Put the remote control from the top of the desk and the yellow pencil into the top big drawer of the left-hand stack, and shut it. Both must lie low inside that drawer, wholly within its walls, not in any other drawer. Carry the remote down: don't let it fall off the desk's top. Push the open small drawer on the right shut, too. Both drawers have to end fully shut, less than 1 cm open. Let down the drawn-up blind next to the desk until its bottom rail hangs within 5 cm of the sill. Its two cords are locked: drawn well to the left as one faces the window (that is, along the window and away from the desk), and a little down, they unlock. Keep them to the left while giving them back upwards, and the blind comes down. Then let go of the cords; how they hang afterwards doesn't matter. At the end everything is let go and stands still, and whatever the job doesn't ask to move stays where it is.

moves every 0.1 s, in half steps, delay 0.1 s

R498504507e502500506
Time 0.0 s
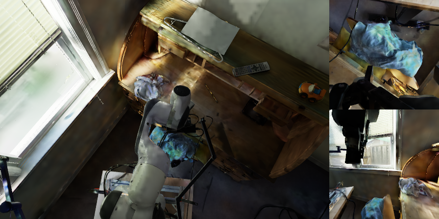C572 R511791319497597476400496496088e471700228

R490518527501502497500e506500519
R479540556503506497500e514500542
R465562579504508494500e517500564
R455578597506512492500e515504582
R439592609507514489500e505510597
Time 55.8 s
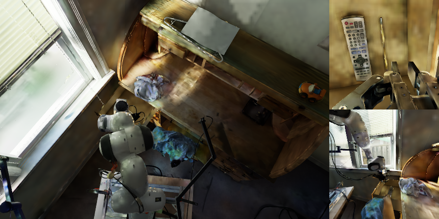C572 R415873359482598510428494431020e454723287

R459456467500528475500
R463466466501530477500
R462476462504530480500
R467496458508530485493
R469506458512532485493
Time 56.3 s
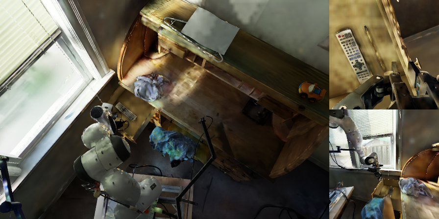C572 R404866349503599514412509453018e433718271

R468522454515532487488
R465534453516530490493
R483522474511518494495
R493530485511518496495
R494544489516526497495
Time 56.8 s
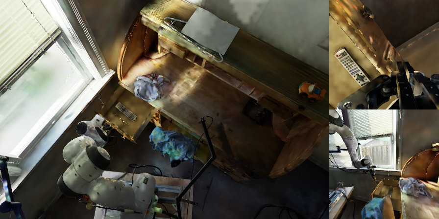C572 R398872340514596522405520476004e417723261

R487542485513518496500
R488548496512514498500
R505546515511518501500
R511566520513518500500
R505572515514516497500
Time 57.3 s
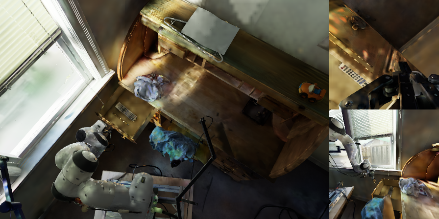C572 R398887339521593530403523495001e405734259

R508562523512516498500
R508532523508510499500
R515508531
R521494537
R534494556503506503500
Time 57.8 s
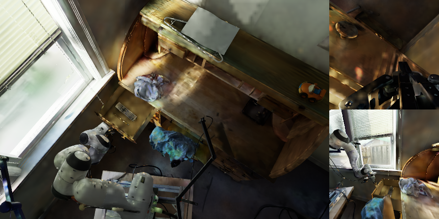C572 R402896345524591534403525503001e398747261

R536498564508508506500
R534498558510508505500
R536500557510510505500
R536498557510512505500
R541498566513512506500
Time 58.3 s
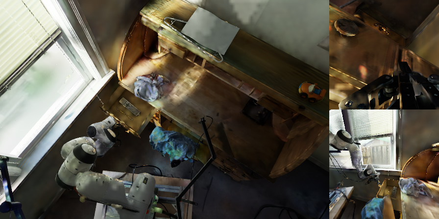C572 R411896359523589538403519513000e401749270

R529498547509506503500
R528498545509508503500
R527496550512510504500
R539496567515512506500
R532496552510508505500
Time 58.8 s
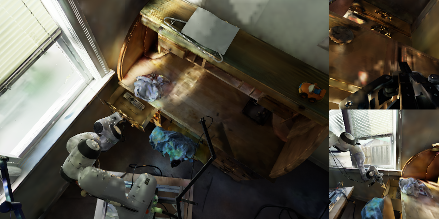C572 R421896373523586546404512524001e403755277

R531496549508508504500
R527496550510510505500
R537498566515512506500
R530498551509508503500
R529498547508506504500
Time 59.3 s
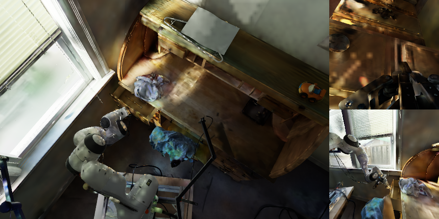C572 R429896384523583551406507532001e407760284

R527496550508506504500
R536496562509508503500
R530496553507506502500
R522496539
R516498528
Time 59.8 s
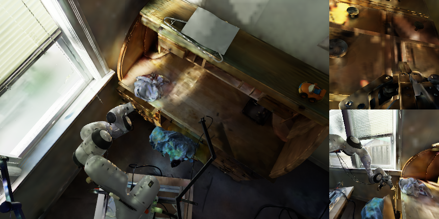C572 R436895395524581553407503537001e412764291

R517498532
R518498534
R513498527
R508498518
R507498515
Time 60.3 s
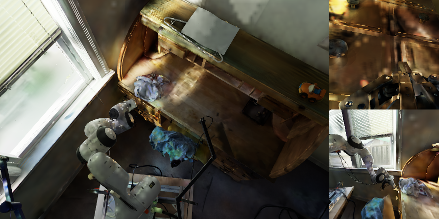C572 R440895400524581553407503537001e415765294

R508498516
R508498518
R509498520
R504498513
R503498508
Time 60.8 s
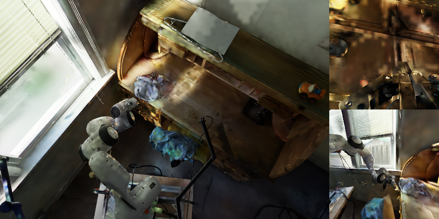C572 R441895403524581553407503537001e417766296

R499498504
R499498504
R499498504
R499498504
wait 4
R501498504
R504500505
R504500505
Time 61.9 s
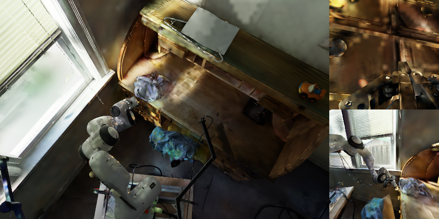C572 R441895404524581553407503537001e417766296

R504500505
R503500503
R504500505
R504500505
R504500505
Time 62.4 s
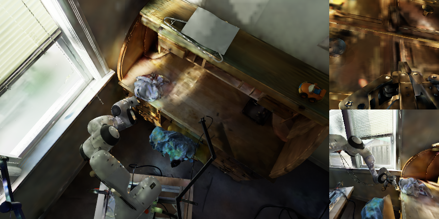C572 R442895405524581553407503537001e418766297

R504500507
R505500509
R508498510
R500500500
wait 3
R490476482500500500526
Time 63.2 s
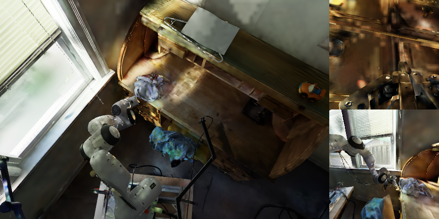C572 R442896405524581553407503537001e417764296

R478454467500500500526
R469440451498500501540
R468444448497500499538
R485472467497502499529
R497492486498502501520
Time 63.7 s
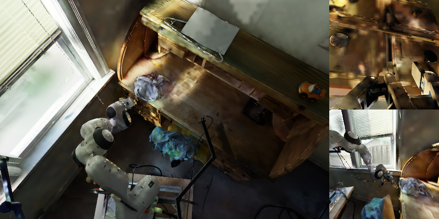C572 R436883397524581553407503537047e414756290

R504506499498500501511
R502504499
R494504496
R494504494
R499502496
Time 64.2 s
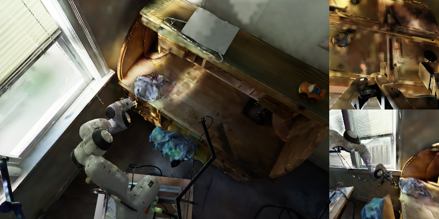C572 R436884397524581553407503537053e413755289

hold
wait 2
R498502494e503496501
R493512485495496504500e513490508
R487522473489490506500e528480516
R473524465484486510500e546470525
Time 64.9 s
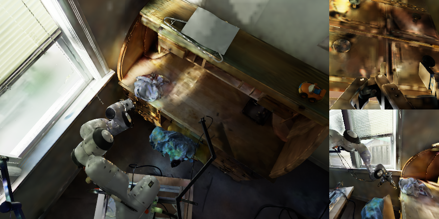C572 R435887394521584550406503534053e417752290

R459518459483480512500e557462525
R441504456484476516500e566454522
R428482463487470519500e578448520
R416456475492464520500e585444514
R411428487498460520500e585440503
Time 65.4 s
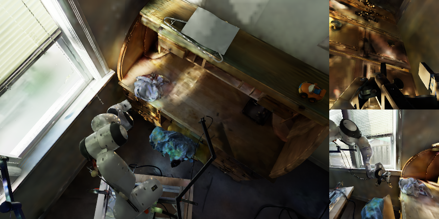C572 R415882385494590542401491505053e435739294

R410402496506458517500e584438493
R417380503515456514500e580436480
R425366508520456510500e575438471
R439360508525458504500e571440466
R452362508527460499500e564446459
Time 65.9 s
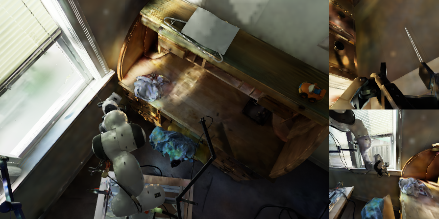C572 R396852388469581549407485467053e452726290

R463372502527466497500e552454459
R470390499524470496500e545464464
R483412499521476495500e534472470
R488440496517482494500e522480478
R492468494509490497500e511490488
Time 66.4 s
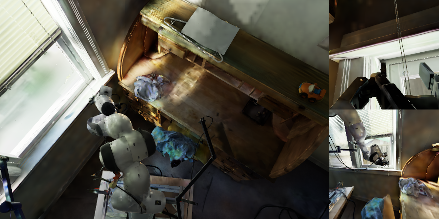C572 R389824388458571557419499442053e461716281

R499492496e505496496
hold
R503504501
hold
hold
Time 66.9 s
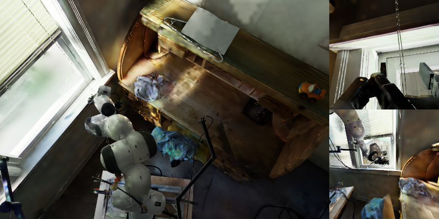C572 R388822388458571557420500441053e463716281

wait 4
R480500517499494498495
R466500530499490498495
R461500536498490501500
R484502520
R487500513500496500495
R485498513499494498495
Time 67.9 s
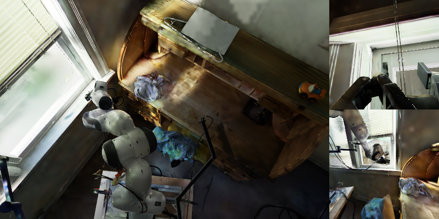C572 R382823394455571554423500436046e462719285

R480500517499494498500
R486502515
R489502510500496500500
R490500508
R494498513500496500500
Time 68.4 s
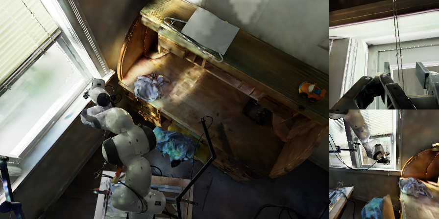C572 R378823397453572551426500433043e462722288

R491500510
R490500508
R497500503
hold
hold
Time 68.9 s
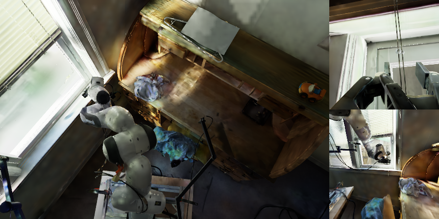C572 R376823398452572551427500432043e462723289

hold
R502500499499498498460
R502500499499498498460
R500498500500500500461
R500498500500500500472
R499498498500500500481
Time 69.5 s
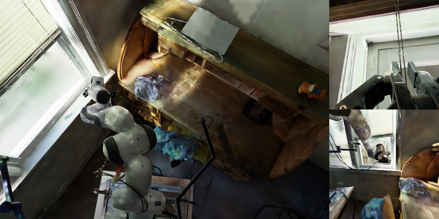C572 R377823398452572550427500431009e462723289

R500500500500500500491
R500498500
hold
R487498473500498500500
R471496446497496499496
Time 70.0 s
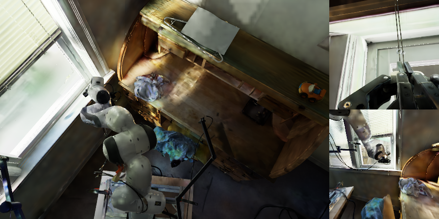C572 R376823397452572550428500431005e461722288

R464496430497494499496
R479498456
R485500463500498500496
R477500451499496498496
R464496430499494498496
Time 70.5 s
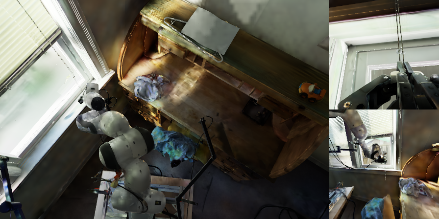C572 R367822381451574546431500427005e459717282

R478498453
R483500461497498499496
R478500454497496499496
R464498432497494497496
R480502452
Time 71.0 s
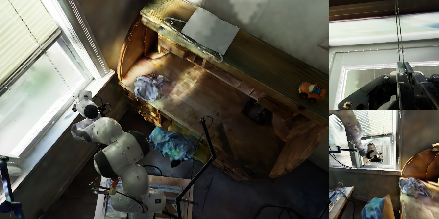C572 R360820367450575544434500425005e455713275

R482502458499498498496
R478502453497496499496
R466500429497494497496
R482506451
R483506455497498497496
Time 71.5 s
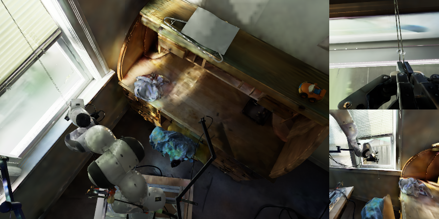C572 R354818356449575542437500423005e452709268

R477506449497496497496
R466500429497494497496
R480502452
R484502459497498497496
R475502451496496495496
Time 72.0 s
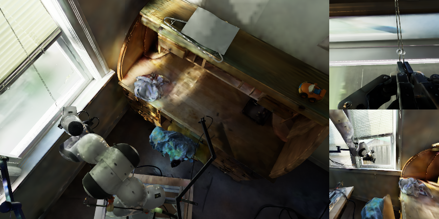C572 R348816346449576540439501421005e449707261

R463496428494496496496
R480500452
R485502461497498497496
R476500453499496496496
R461494429497494497496
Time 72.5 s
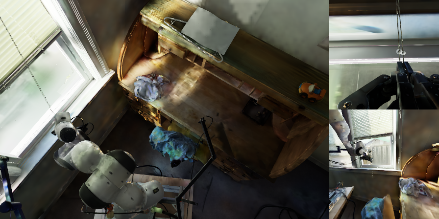C572 R338812330449577537442500418005e446705253

R479500450
R485510463497498497496
R473512450499498496496
R470510447
R483512463
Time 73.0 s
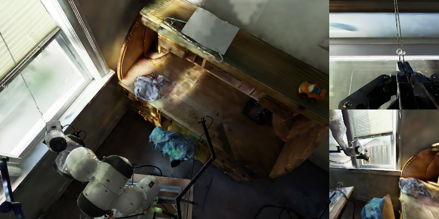C572 R332811319449578535444500417005e446704249

R486508477
R492462488
R508420510500498500496
R523386530503498503496
R520388523
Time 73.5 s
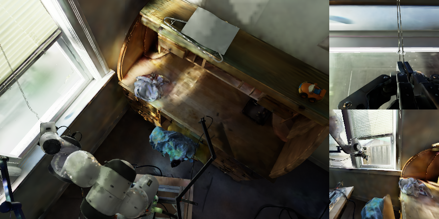C572 R333796320447577536444500417005e451702244

R515404520501500504496
R515402525
R517398526503500503496
R517396526503500503496
R517398526502500506496
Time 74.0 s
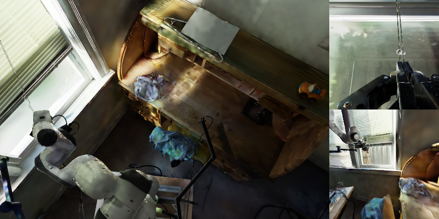C572 R337768327445574539443501418005e464700236

R517402526502498506496
R516398528504498505496
R516398528504498507496
R518398528503500508496
R518398528503500508496
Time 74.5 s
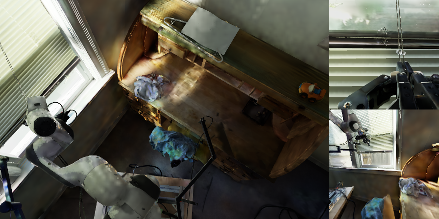C572 R343738336439567542443500418005e470700233

R518398528504498505496
R514398529504498507496
R516398528504498507496
R516396528504498507496
R516396528502498506496
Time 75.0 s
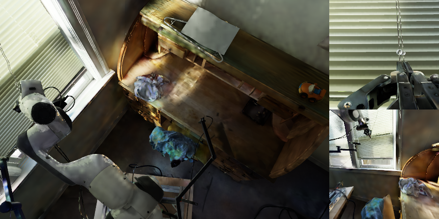C572 R348709343435561545444500417005e471700233

R513396532504500507496
R511398532504500507496
R512398530504498507496
R515396531502498506496
R515392533504498507496
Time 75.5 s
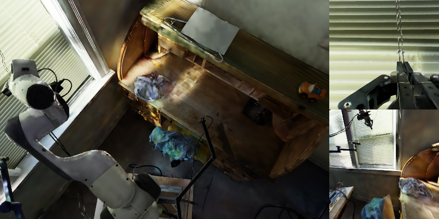C572 R353682351431554548443500418005e467700237

R504440520
R496484508
R494508500
R496500501
hold
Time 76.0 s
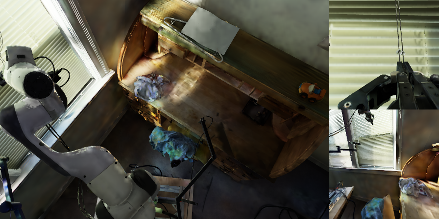C572 R353677352430553548444500417005e465700239

hold
hold
hold
hold
hold
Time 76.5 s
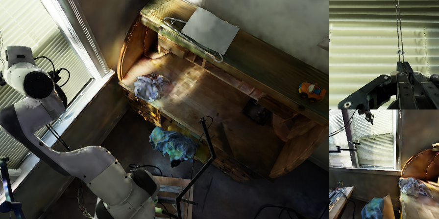C572 R353677352430553548444500417005e464700240

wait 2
R514510523500502500496
R529518547500504500496
R538524563500506500496
R520512535
R519512532500502500496
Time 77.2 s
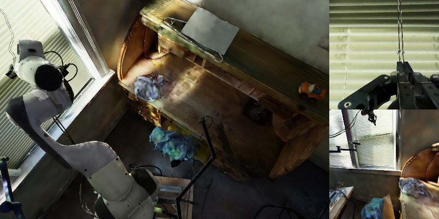C572 R359681362432553550441500419005e464700242

R527516544500504500496
R538524563
R518514536501502502496
R519510532499502503496
R529514543500504500496
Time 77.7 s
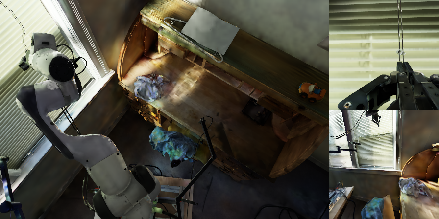C572 R365685372432553552439499421005e462701245

R539524561499506498496
R518514536
R517510532
R529514543501504502496
R540524563
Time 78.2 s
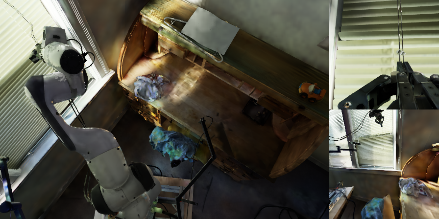C572 R374690385435553554436499423005e460701248

R518514536
R503500508500500500540
R498494494500500500540
R501498496499500498540
R502502499497500499534
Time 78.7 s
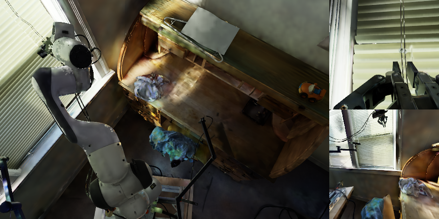C572 R376691389435552555435500424026e460702250

R521488482497500499540
R536476469500502500534
R542476461500500500524
R521494476500500500515
R513498489499500498524
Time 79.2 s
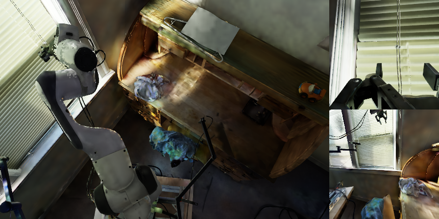C572 R383687384435553555435499424069e464701246

R513494487499500498519
R519486481500500500515
R519492481500500500506
R513498487
R509498490
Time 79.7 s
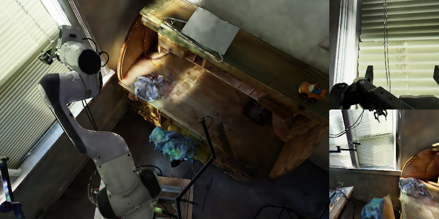C572 R386685381435553555435500424088e467700243

R509494490
R511496488
R511496488
R506500492
R501502496
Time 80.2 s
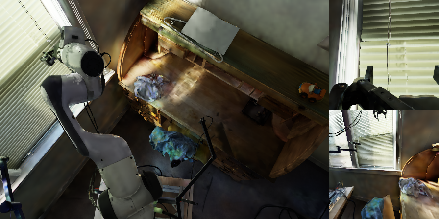C572 R388684379435553555435500424088e468700241

hold
hold
hold
hold
hold
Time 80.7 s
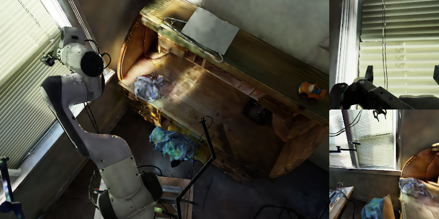C572 R388684379435553555435500424088e468700241

hold
hold
hold
hold
hold
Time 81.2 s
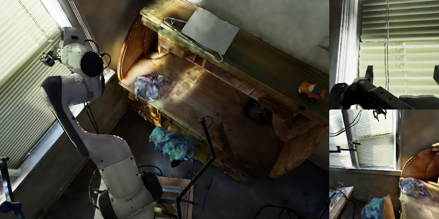C572 R388684379435553555435500424088e468700241

hold
hold
hold
hold
hold
